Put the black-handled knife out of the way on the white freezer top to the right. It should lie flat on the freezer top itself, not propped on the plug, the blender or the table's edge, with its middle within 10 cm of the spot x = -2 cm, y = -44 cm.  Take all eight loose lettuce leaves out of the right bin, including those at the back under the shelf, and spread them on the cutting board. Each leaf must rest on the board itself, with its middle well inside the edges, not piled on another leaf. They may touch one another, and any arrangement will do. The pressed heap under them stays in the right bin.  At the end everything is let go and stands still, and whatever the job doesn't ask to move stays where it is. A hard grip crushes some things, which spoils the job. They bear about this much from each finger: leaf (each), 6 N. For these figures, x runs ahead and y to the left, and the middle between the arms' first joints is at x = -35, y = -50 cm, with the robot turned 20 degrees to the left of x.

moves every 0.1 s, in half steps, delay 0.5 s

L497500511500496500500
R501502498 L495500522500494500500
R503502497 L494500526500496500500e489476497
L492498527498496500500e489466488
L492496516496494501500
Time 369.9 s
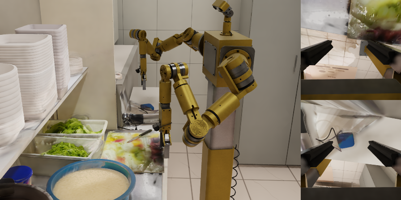C520 R489689827501600499490501600091e511637872 L516687590500600500487500599092e546639557

L493498520498494500500
L494500526500494500500
L494498526500496500500e486476501
L492498527500496498493e485472499
L490496519498494500493
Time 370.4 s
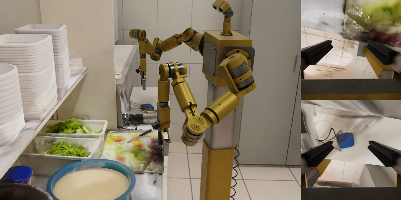C520 R489688827501600499490501600091e511637872 L514687596500600500481500598092e544636557

L491498523498494500494
L494500524498494500500
L494498526500496500500
L494498526500496500500e484486512
L492498527498494500500e484482512
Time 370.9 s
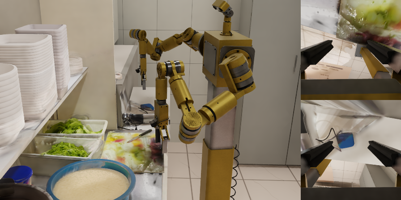C520 R489688827502600499490501600091e511637872 L512687604500600500474500596086e540633559

L491498523498494500500
L493498522500496500500
L494498524500496500500
L492500527498494500500
L493500529498494500500
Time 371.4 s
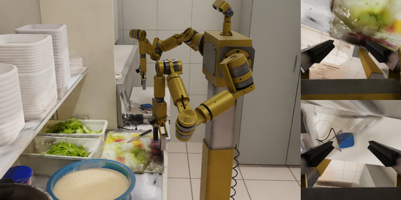C520 R489688827502600499490501600091e511637872 L510687611500600500467500594085e536632564

L494498526500496500500
L494498526500496500500
L494498526498494500500
L494498524498494500500
L494498524500496500492
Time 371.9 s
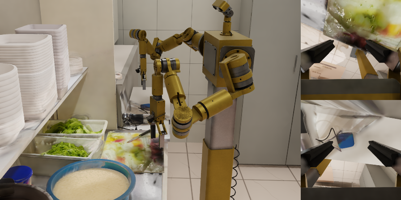C520 R489688827502600499490501600091e511637872 L508687618500600500461500592085e532630569

L494500526500496500492
L492500527500494500495
L492498527498494499500e486488520
L494498526498494499500e486486520
L492498525498496500500
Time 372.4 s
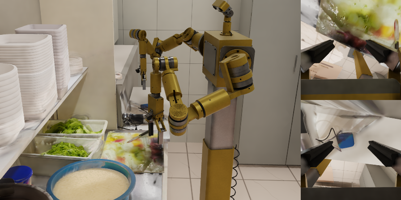C520 R489688827502600499490501600091e511637872 L506687625500600500455500590083e528630575

L494498524500496500500
L494498524500494500500
L494500524498494500500
L494500524498496500500
L494500526500496500500
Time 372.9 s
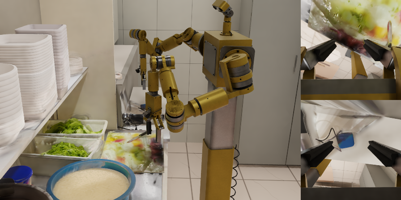C520 R489688827502600499490501600091e511637872 L504687632501600500450500587077e525628580

L494502526500494500500
L494502524498494500500
L494500526498494500500
L494500526500494500500
L494502524500496500500
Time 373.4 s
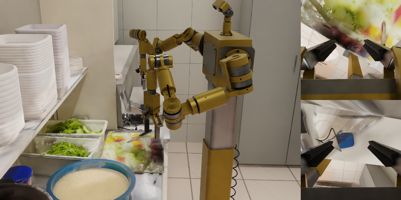C520 R489688827502600499490501600091e511637872 L502688639501600500445500583077e523628586

L494502524498496500494
L496504524498496500494
L496504526500496500495
L494504524500496500500
L494506524498496500500
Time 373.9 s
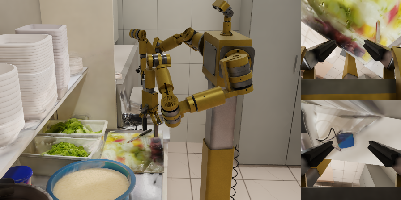C520 R489688827502600499490501600091e511637872 L500688646500600501439500579077e521627592

L494506524498496500500
L496504526498496500500
L496504524
L496506524500498500500
L496506524500496500500
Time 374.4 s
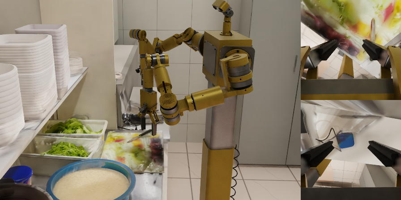C520 R489688827502600499490501600091e511637872 L498690653500600501434500575071e520627598

L496508524
L494508524498498499500
L496508524
L496508524498498500500
L496508524500496500500
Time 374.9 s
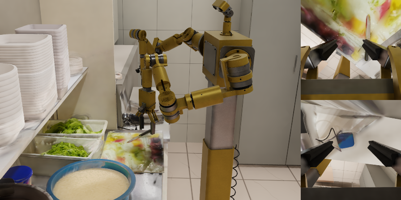C520 R489688827502600499490501600091e511637872 L496692659500600501431499573071e519626603

L496508524
L499504511
L498502509498498500495
L497506513498498500495
L498506517
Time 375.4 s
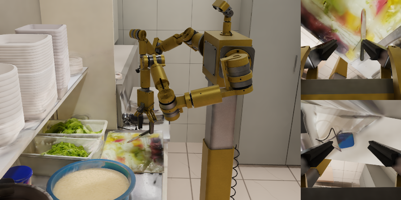C520 R489688827502600499490501600091e511637872 L494694667500600501429500570071e519626610

L498506515498498500500
L499504513
L499504511
L498504509
L500502508500500500500
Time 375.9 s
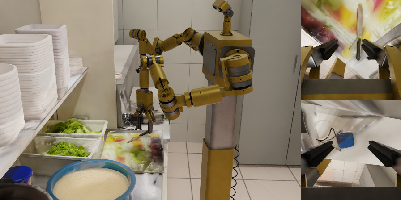C520 R489688827502600499490501600091e511637872 L493696671500600501427500568067e519626614

L500502508
L499502506498498500500
L499502506
L499502506
L501502504
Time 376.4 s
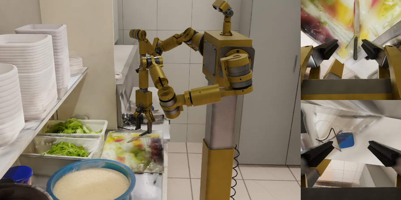C520 R489688827502600499490501600091e511637872 L492698674500600501426500567067e519626617

L500502502
L500500502
L500500502
L499500502
L500500502500500498500
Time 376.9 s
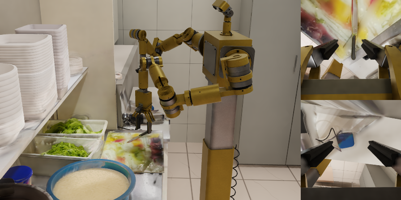C520 R489688827502600499490501600091e511637872 L491699676500600500425500566067e519625619

L501500504
L501500504
L500500502
L500500502498500500500
L500500502
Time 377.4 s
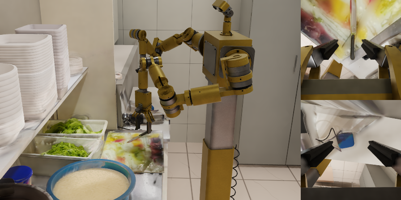C520 R489688827502600499490501600091e511637872 L491699677500600500425500566067e519625620

L501500504
L500500502
hold
hold
hold
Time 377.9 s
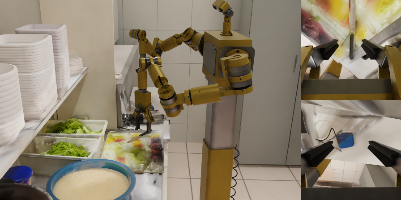C520 R489688827502600499490501600091e511637872 L491700678501600500425500566067e519625621

hold
L500502500500500500493
L500504500500500500493
L500504500500500500495
L500504500
L500506500
hold
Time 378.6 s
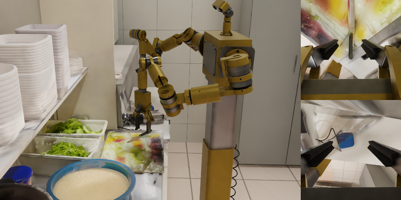C520 R489688827502600499490501600091e511637872 L491700679500600500425500566066e519625622

L502504501500500500488
L500504502500500500488
L500504500500502500492
L500504500
L500506500
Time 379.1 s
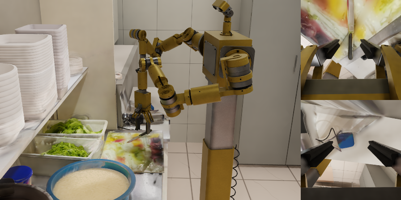C520 R489688827502600499490501600091e511637872 L490701679500600500424500566060e520625622

hold
L500502500500500500490
L500504500500500500490
L500506500500500500494
L502506501
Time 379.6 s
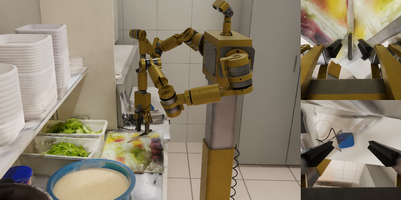C520 R489688827502600499490501600091e511637872 L490702680500600501425500566047e520626622

L502504501
hold
L500504500
L500506500
L500506500
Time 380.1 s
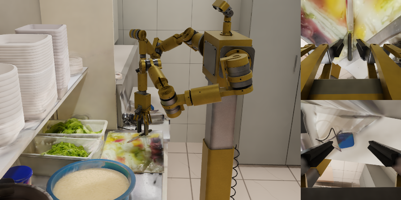C520 R489688827502600499490501600091e511637872 L490703680500600501425499566037e520626622

L500504500
L501504498
hold
L500504500
L500504500
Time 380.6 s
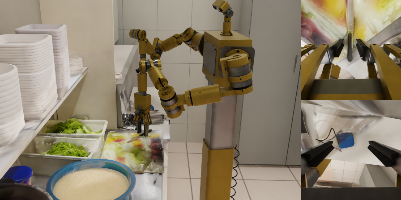C520 R489688827502600499490501600091e511637872 L490704680500600501425499566037e520627622

L502504500
L502506500
L500506500
L500500500
L500500500
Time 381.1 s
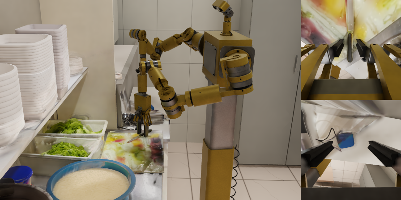C520 R489688827502600499490501600091e511637872 L490705680500600501425499566037e520627622

L500500500
L500496500
L500496500
hold
L500496500500500500483
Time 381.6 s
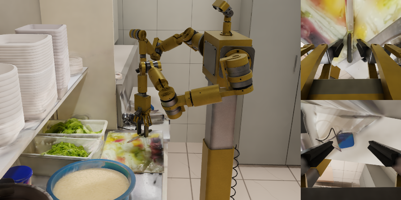C520 R489689827502600499490501600091e511637872 L490705680500600501425499566039e520628622

L500492500500500500483
L500494500500500500477
L500496500500500500487
L500498500500500500493
L500500500500500500493
L504478509500500500493
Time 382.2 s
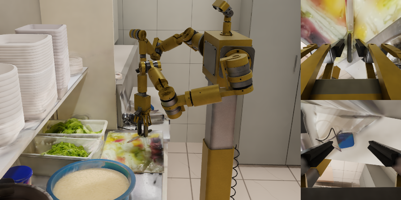C520 R489689827502600499490501600091e511637872 L490705680500600501425500566021e520627622

L509458518
L513450538502506501490
L519448551502510501490
L517466543502518501490
L512484532502524501490
L510490524502524501490
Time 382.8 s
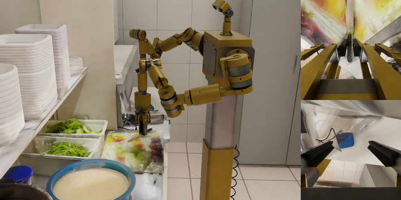C520 R489689827502600499490501600091e511637872 L491701681500600500425500566016e520626623

L506494515502512501490
L506498515500512502490
L510500522502520501490
L513500526502522501490e499484506
L509500518502514500490e497482505
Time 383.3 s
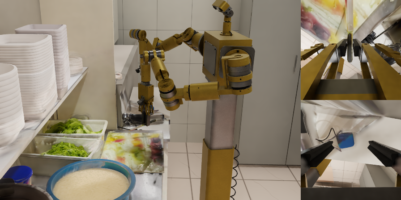C520 R489689827502600499490501600091e511637872 L495692691500600503437498578016e520620630

L504498516500514502490
L508500523500520502490
L513502526502520501490
L509502520502516501490
L511502520502516500490
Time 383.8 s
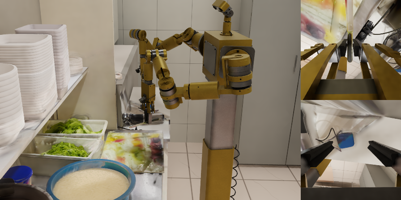C520 R489689827502600499490501600091e511637872 L497692696499600505449495586016e520618632

L512502524502518500490e500484510
L511502526502520501490e500482510
L505500519500516502490
L509500520500516502490
L512502524502520501490
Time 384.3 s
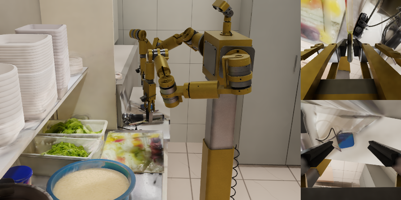C520 R489689827502600499490501600091e511637872 L499692701499600507463493593016e520617634

L513504526502522500490
L509502518502516500490
L509504518502516501490e499486506
L510508522502522501490e500486508
L507508521500524502490
